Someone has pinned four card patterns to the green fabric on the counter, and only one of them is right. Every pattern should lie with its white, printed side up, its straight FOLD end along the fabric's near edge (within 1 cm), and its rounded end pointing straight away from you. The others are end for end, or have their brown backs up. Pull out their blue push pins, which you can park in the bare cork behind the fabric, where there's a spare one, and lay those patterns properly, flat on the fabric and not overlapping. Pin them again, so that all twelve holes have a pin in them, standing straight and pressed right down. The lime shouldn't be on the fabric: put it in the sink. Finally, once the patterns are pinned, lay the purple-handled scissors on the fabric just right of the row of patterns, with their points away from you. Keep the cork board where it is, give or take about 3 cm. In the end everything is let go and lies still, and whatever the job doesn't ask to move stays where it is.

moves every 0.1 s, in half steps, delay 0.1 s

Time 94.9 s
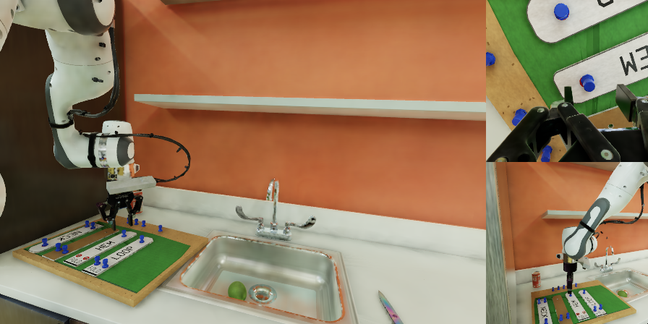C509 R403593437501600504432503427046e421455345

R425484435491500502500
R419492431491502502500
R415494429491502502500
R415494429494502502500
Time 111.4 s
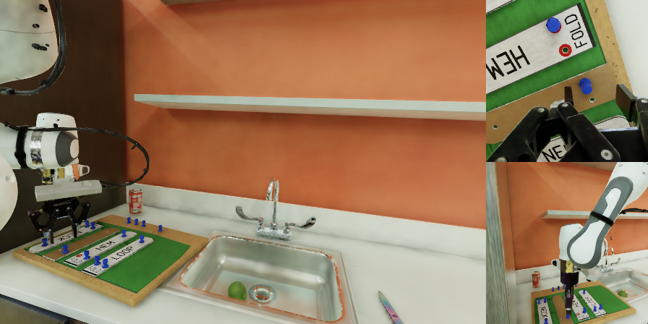C509 R377591408498600501432500426045e413446330

R497536510496502495500
R497534512
R497532515
R495532517
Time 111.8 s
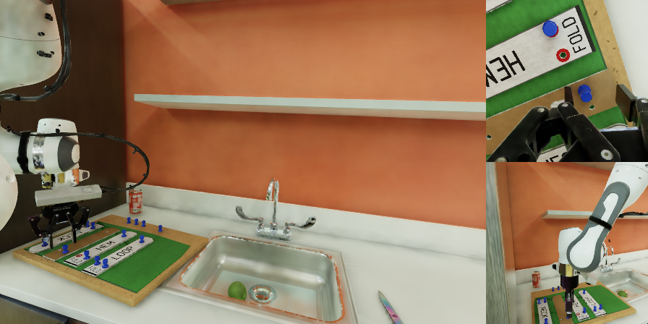C509 R377595407499600499432499426045e412447333

R495532517
R495528517
R494522515
R495518517
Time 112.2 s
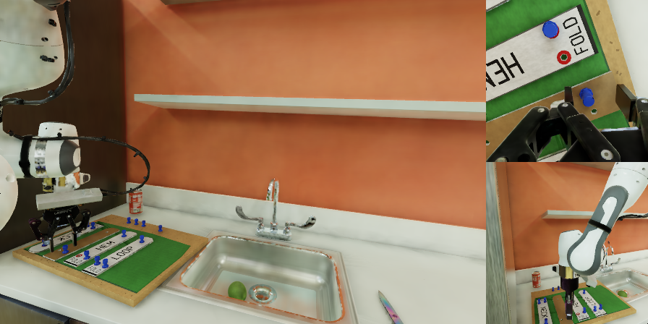C509 R377597407499600499432498426045e412448334

R495514517
R495514517
R496514514
R496514511
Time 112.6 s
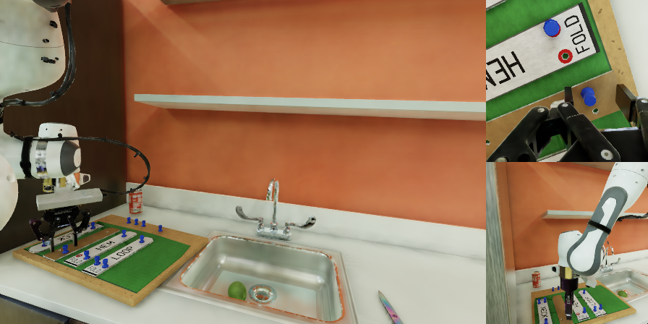C509 R377597408499600500432499427045e412449335

R496512508
R498506504
R500502503
hold
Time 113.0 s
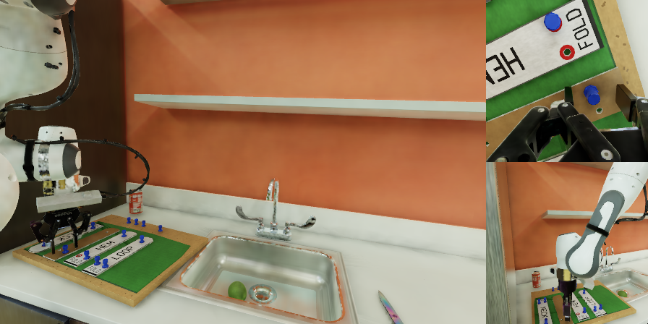C509 R376599409500600499432500427045e412450337

R502496499
R500496497
R502496496
R502496496
R502496496
R502496496
R502496496
R502496496
R502496496499500498460
R502496496499500498460
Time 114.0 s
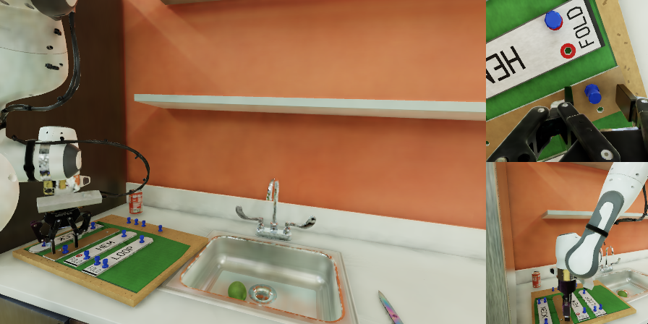C509 R376599409500600500432500427042e412450338

R502496496499500498460
R502498496499500498466
R503498495499500498475
R503500495499500498483
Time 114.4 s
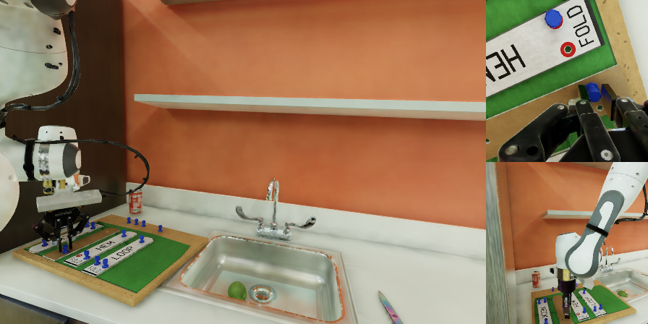C509 R376599410500600500432500427012e412450337

R503500495499500498487
R503500495499500498487
R503500495499500498487
R502500496
R502502496
hold
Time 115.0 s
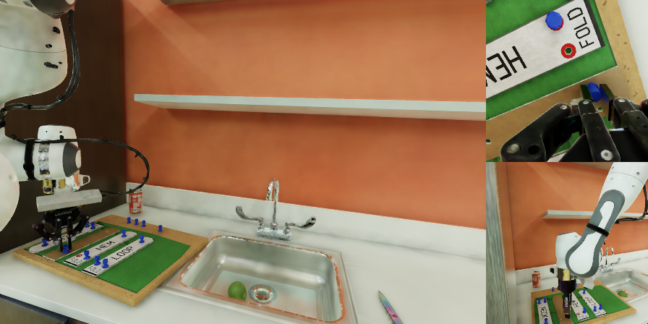C509 R376598409501600500432500427012e412450337

hold
R500488497
R499474498
R499458498
R496444498
R494438499
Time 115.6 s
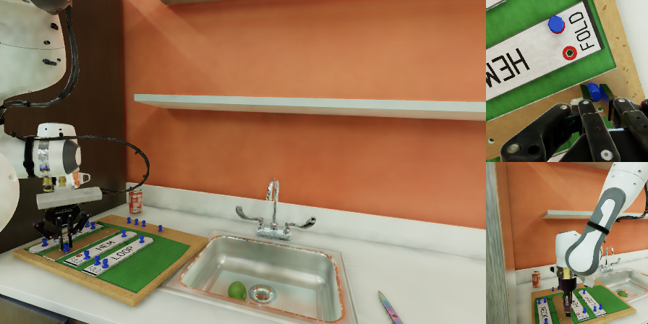C509 R377596409502600499432501427012e412449335

R491438502
R506446498502500506490
R521454494501498507490
R544472488502498509490
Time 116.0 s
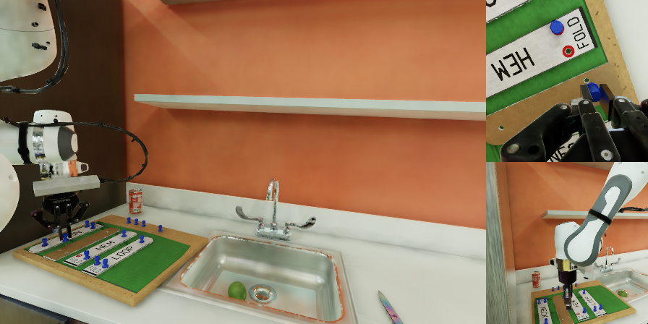C509 R378587408504600499431502428012e412445328

R558484487502498509490
R561494487503498507490
R542496495503498507490
R522510503506498508490
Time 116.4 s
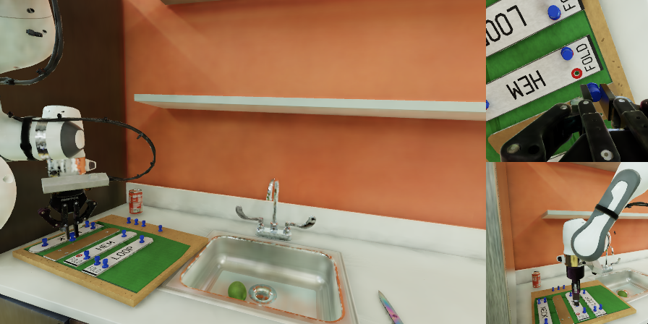C509 R387586404504600498431501428012e414443323

R509518511506498508490
R502526516507498509490
R499522521507498509490
R497524525506498508490
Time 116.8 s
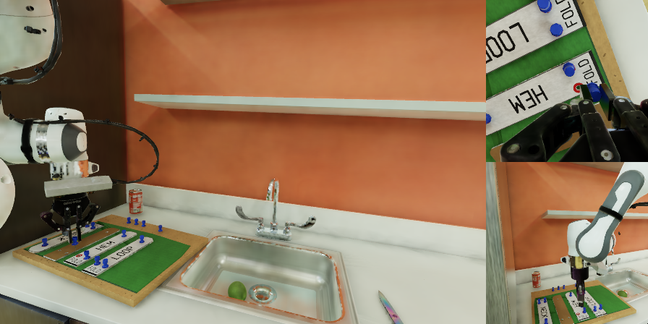C509 R389588402504600498431501428012e414443322

R494526528506496508490
R494528531508496507490
R494530531508496507490
R494530531508496507490
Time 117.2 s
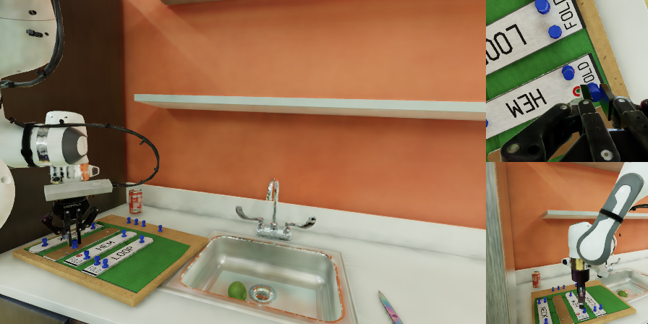C509 R389590401503600498431500428012e414443324

R494530531508498507490
R494524531508498507490
R494518531507498505490
R492512529507498505490
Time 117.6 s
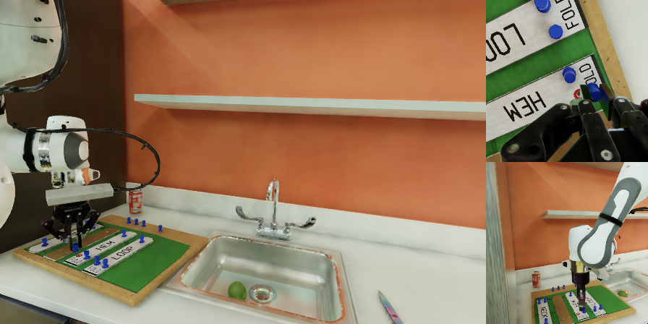C509 R389592402503600498431500427012e415444326

R494510531507498505490
R494508531508500507490
R494508531508500507490
R494508525507498505490
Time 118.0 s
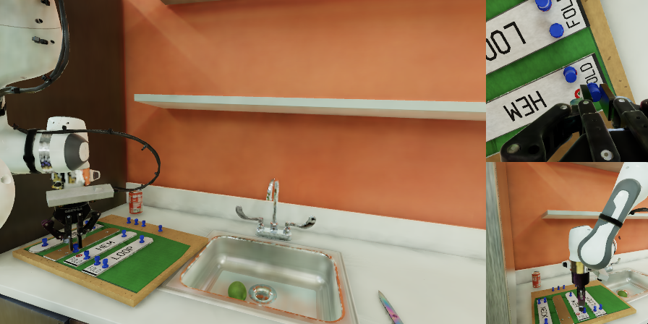C509 R389593403502600499431501427012e415444327

R497508518
R498506514
R500502510
R501500504
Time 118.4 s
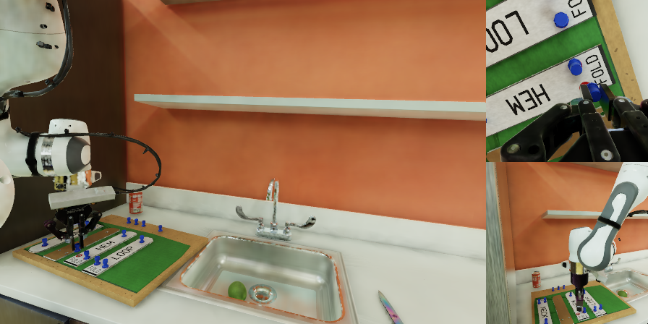C509 R388594405500600501431501427012e415445328

hold
R499498498
R498498497
R498498497
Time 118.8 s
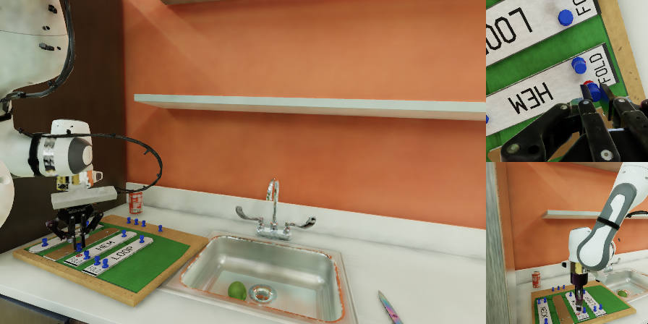C509 R389594406500600501432501427012e415445329

R498498497
R498498497
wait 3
R503498498
R501498502
R498498504
R498498507
R496498511
R496500508
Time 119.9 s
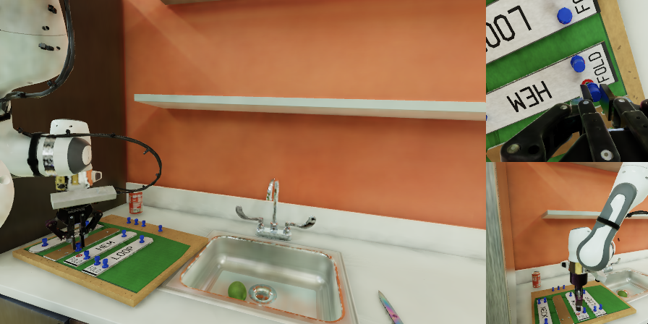C509 R388594406500600501432501426012e415445329

R498502507
R498504504
R498506504
R498506504
R497506502
R497508502
R497508502
R498508504
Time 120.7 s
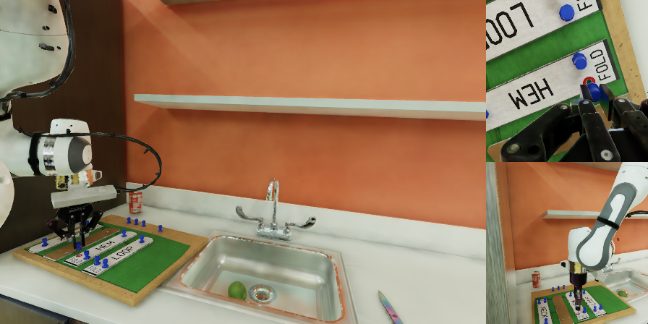C509 R388594406500600502433501426012e415446329

R498508504
R500506503
hold
hold
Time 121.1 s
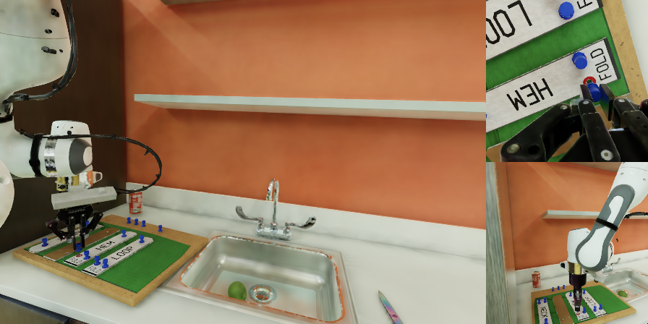C509 R388595407500600501432501427012e415446331

R501502502
hold
hold
R500502500
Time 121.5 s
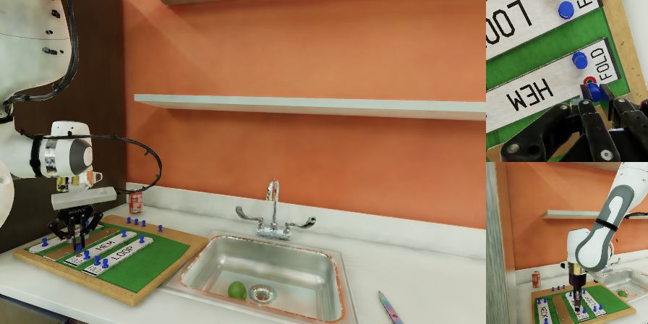C509 R388595407500600501432501427012e415446331

R500502500
R499506498
R497508500
R497514500
R497518502
R495518504
R495520504
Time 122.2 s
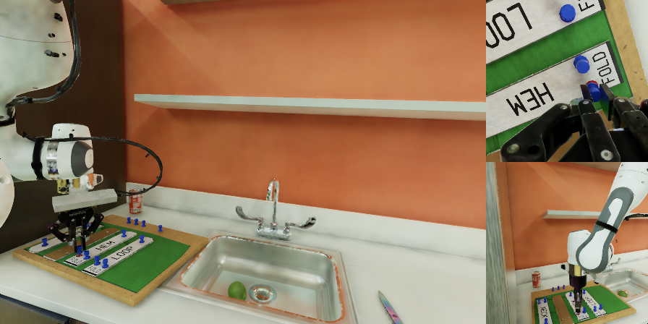C509 R388597406501600500432501427012e415447333

R495520504
R495522504
R495518504
R495514504
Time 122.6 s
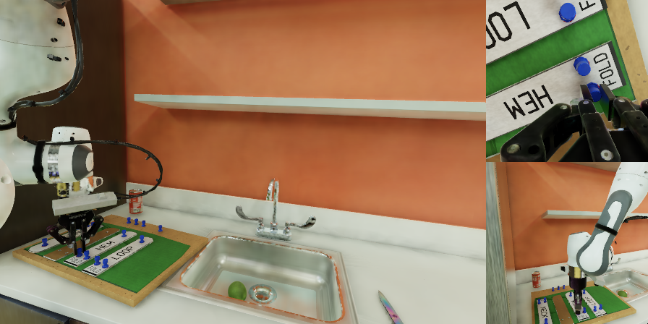C509 R388599407501600501432501427012e415448334

R497514502
R497514502
R497514502
R497514502
R497514502
R497514502
R497514502
R497514502
R497514502
R497514502
R497514502
R500506500
R500498497
R500498497500502503533
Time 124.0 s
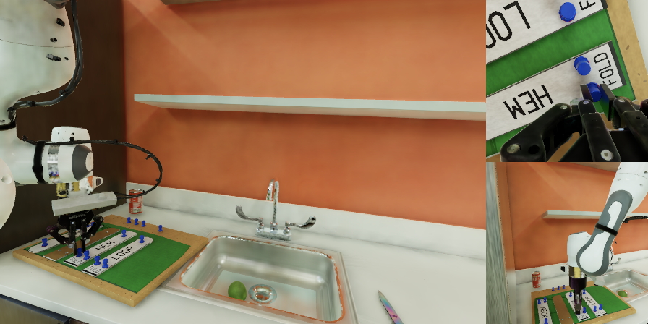C509 R388599407501600501432501427012e415448334

R500498497500502503533
R500498497500502503533
R500498497500502503525
R500496497501502502516
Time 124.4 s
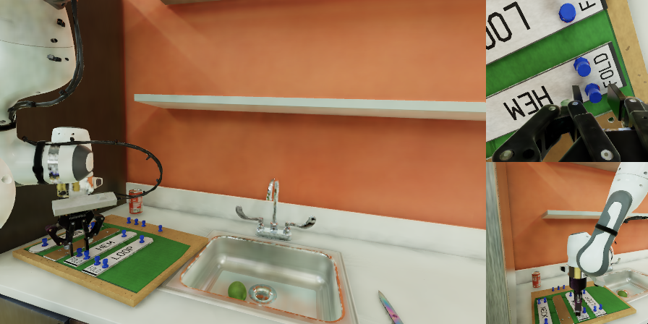C509 R388599407501600501432501427033e415448334

R500496497501502502508
R500496497
R502496496
R501496494
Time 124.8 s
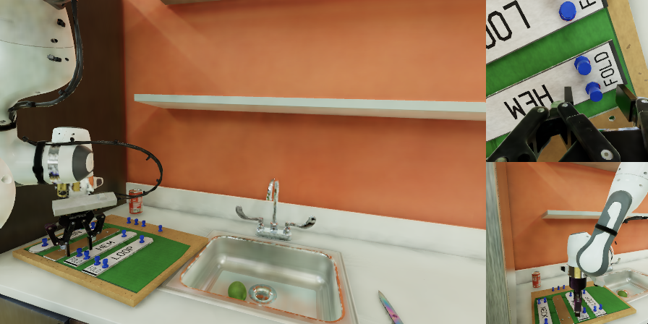C509 R388599407500600501431501428046e415448334

R501496494
R501496494
R500496497
R500496497
